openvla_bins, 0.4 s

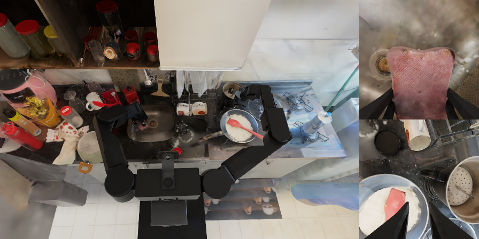R 343 -109 1192, -34 25 91, 27 -90 35, 28. L -285 24 1418, 4 57 82, -86 44 -26, 62. Camera 1234, 2 -50 -87

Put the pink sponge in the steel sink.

114 146 115 111 128 129 77 121 142 157 127 126 127 115
